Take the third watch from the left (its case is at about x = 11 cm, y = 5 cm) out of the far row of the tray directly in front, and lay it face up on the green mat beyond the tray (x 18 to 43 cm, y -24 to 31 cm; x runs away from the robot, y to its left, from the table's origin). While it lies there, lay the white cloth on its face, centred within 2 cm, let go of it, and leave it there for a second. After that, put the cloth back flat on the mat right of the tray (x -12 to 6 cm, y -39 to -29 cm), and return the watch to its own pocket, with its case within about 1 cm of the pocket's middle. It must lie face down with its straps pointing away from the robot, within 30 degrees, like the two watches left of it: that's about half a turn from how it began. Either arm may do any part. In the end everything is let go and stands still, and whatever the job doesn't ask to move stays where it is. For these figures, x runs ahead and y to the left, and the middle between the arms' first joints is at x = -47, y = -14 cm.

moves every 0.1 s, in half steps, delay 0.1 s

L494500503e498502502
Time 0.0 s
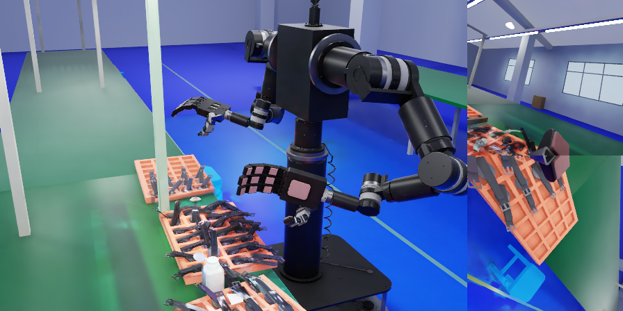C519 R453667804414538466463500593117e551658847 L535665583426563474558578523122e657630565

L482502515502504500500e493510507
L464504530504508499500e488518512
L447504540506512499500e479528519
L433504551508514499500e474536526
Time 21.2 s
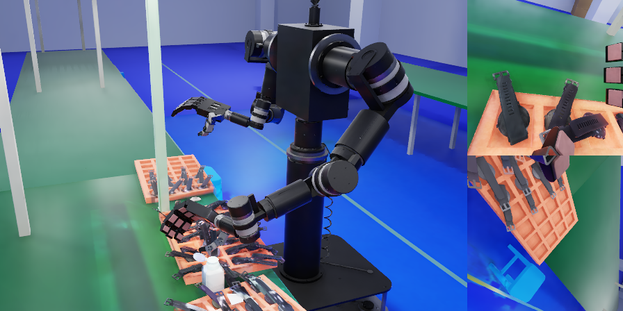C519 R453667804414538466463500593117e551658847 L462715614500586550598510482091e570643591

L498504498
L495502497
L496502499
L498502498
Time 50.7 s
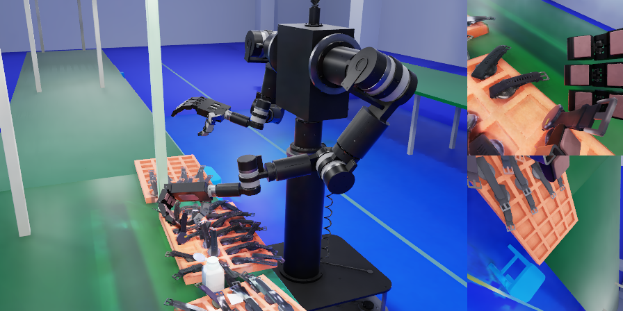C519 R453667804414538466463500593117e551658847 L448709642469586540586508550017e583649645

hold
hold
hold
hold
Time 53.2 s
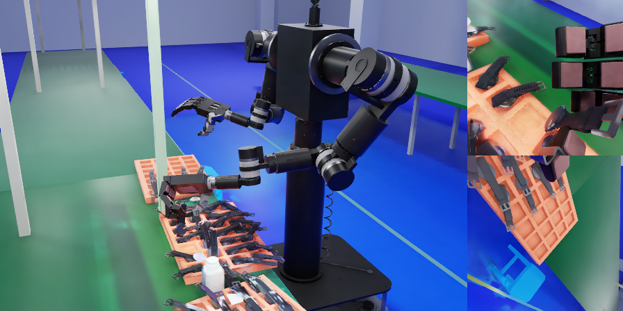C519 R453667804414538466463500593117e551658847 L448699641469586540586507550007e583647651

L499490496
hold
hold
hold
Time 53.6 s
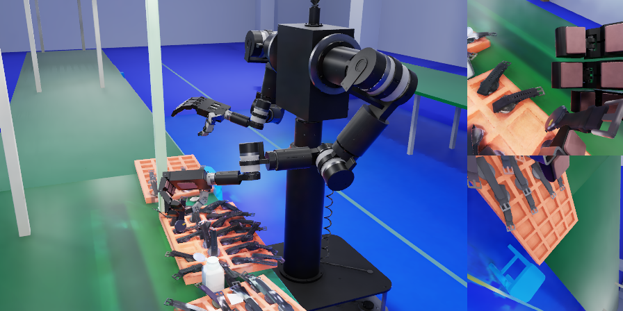C519 R453667804414538466463500593117e551658847 L448697640469586540586508550007e583647651

L496500488500498498500
L494500477499498496500
L494498473497498496500
L494498473497498496500
L494500475497498496500e491506477
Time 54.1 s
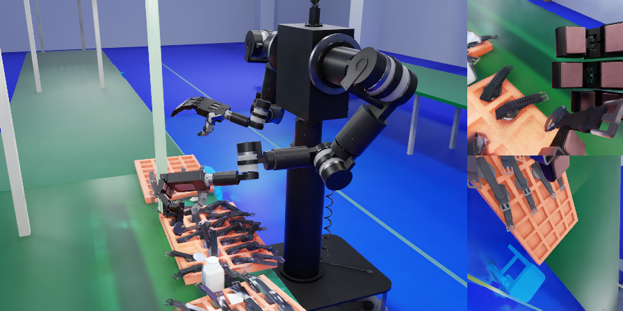C519 R453667804414538466463500593117e551658847 L447697635471588538586506551007e581647650

L494498473497498496500e492508473
L494498471495498495500
L495498479
L495498481498498498500e493504483
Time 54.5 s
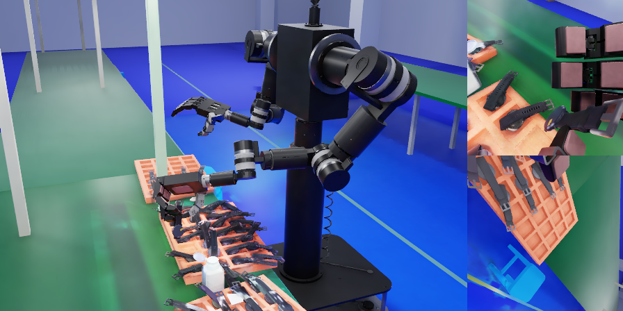C519 R453667804414538466463500593117e551658847 L445696630473589536585504553007e579647647

L494500475497498496500e492504477
L494498471
L494498473497498496500
L494500473497498494500
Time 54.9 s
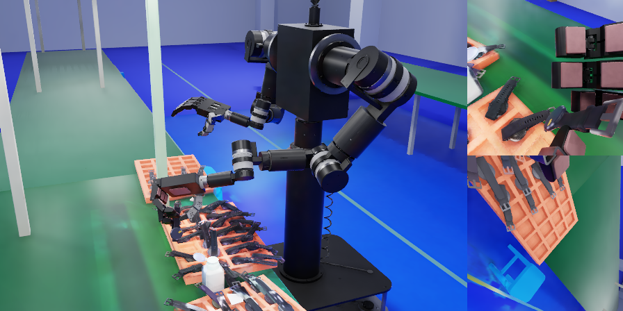C519 R453667804414538466463500593117e551658847 L445697624475591534584503554007e576647643

L492498473497498496500
L494498473497498496500
L495498481e495504479
L495498479498498498500e494504477
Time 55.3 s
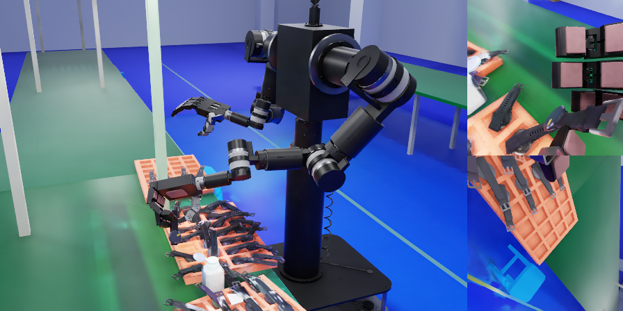C519 R453667804414538466463500593117e551658847 L443696619477591534583501555007e573646642

L494500473495498497500
L494498473497498496500
L494498471497498496500
L494500473497496496500
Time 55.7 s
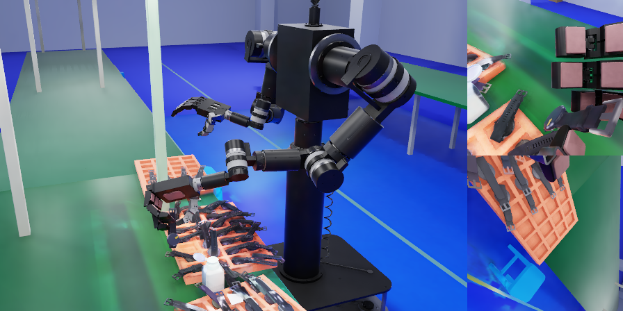C519 R453667804414538466463500593117e551658847 L442696613479593531583500556007e571645638

L494498473497496496500
L494498473497498496500e488500475
L495498481e494502475
L494500477497500496500
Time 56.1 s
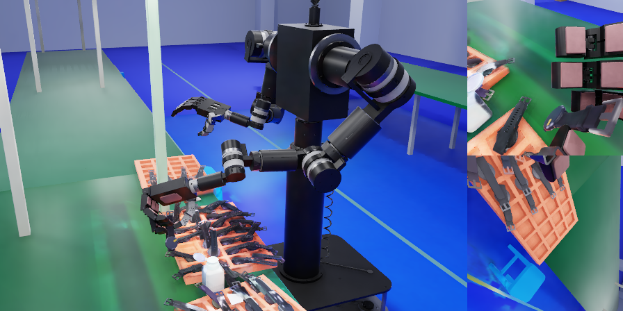C519 R453667804414538466463500593117e551658847 L441696608481594529582499558007e568644635

L496502474497498496500
L496500472497498496500
L496502474499498496500
L494500471497496496500
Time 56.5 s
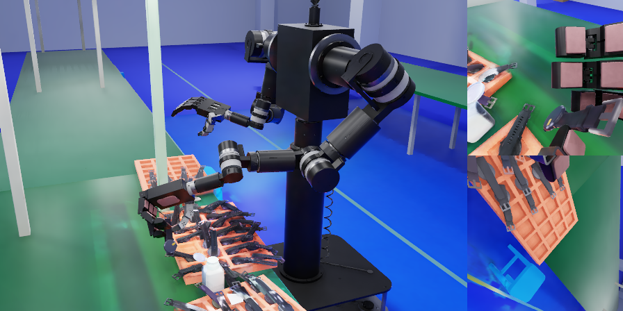C519 R453667804414538466463500593117e551658847 L440697603484595528581497559007e566643632

L496500470497498496500
L496500472497498496500e490498473
L497500482
L497502482495500497500
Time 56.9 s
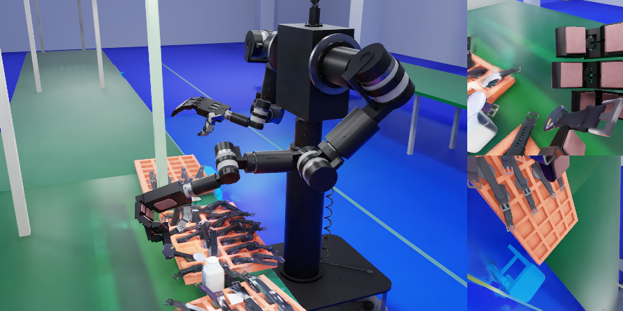C519 R453667804414538466463500593117e551658847 L439697597486596526580496561007e563642628

L499506478
L498506472497498496500
L500508472497496496500
L498506474497498496500
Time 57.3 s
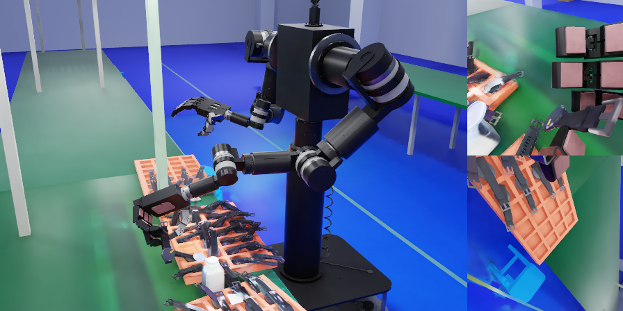C519 R453667804414538466463500593117e551658847 L439699592488596524578495562007e561641625

L500506474499498496500e492496473
L498504474499498496500e494498475
L500506472495498497500
L500508474497498496500
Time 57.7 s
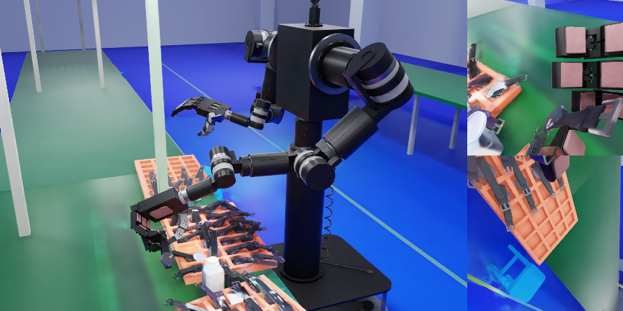C519 R453667804414538466463500593117e551658847 L439700587490597522577493563007e560640621

L500510476497498496500
L500508474497498496500
L500508474497498496500
L500508472497498496500
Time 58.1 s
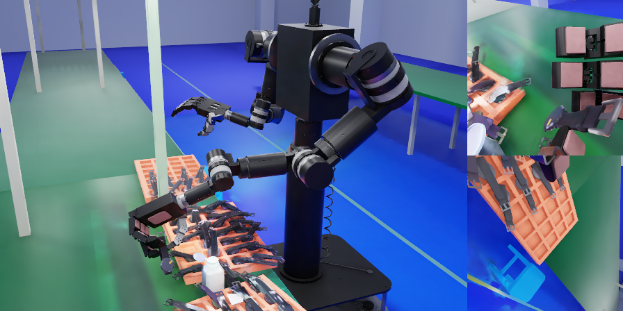C519 R453667804414538466463500593117e551658847 L439702582493598521576492564007e558639619

L501508478e494496477
L501506478497498496500e494496475
L500508472497498494500
L500508472497498496500
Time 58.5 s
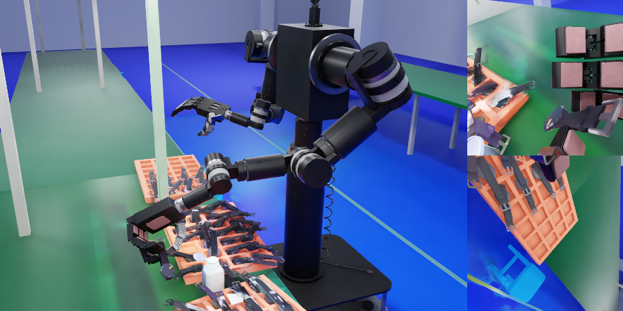C519 R453667804414538466463500593117e551658847 L440704576496598519575490565007e556637614

L500508474497498496500
L500508474497498496500
L500506472497498496500
L501508478
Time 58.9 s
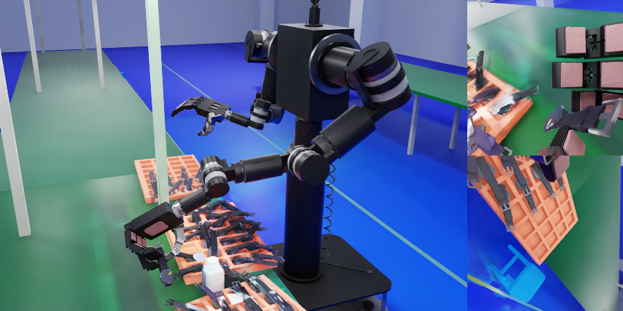C519 R453667804414538466463500593117e551658847 L440706570498598517574490567007e553635612

L501508480498498498500
L503512479497498496500
L501512482
L500510484
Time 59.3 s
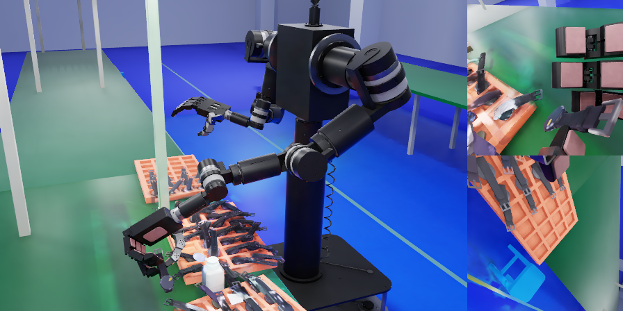C519 R453667804414538466463500593117e551658847 L440709566500599516573489567007e551632610

L502508486500498498500
L502508488
L500506488
L500506490500498498500
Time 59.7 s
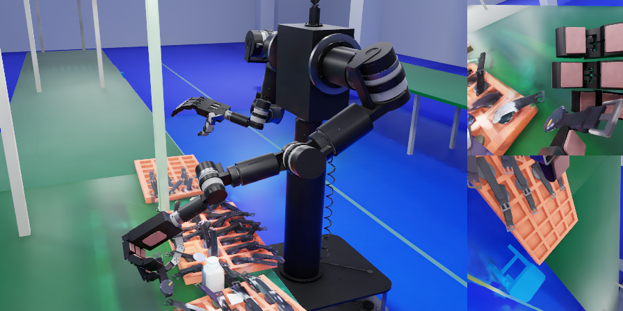C519 R453667804414538466463500593117e551658847 L441711563501599516572489568007e549630608

L503506491
L501506496e503504491
L503508495
L501506492
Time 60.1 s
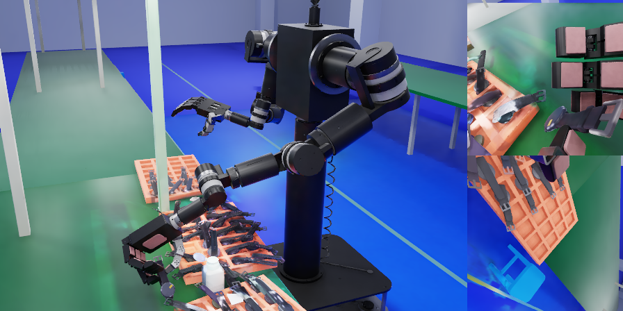C519 R453667804414538466463500593117e551658847 L441712562501599515572488569007e548630607

L501506496
L502504498
L502506498
L501506496
